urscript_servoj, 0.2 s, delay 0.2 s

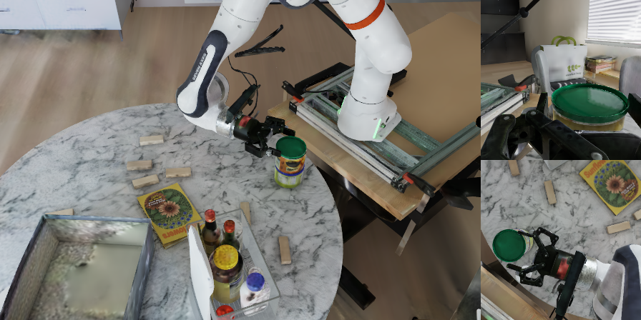R joints -35 41 2 -118 37 72 14, 325 -4 135, -37 93 3, 93 37 -1, 89. Camera 984 607 1018, -42 -54 -73, -78 62 0
servoj([-0.6100, 0.7094, 0.0383, -2.0655, 0.6435, 1.2638, 0.2398])
rq_move(0)

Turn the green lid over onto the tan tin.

servoj([-0.5986, 0.6633, 0.0421, -2.1378, 0.6792, 1.3265, 0.2265])
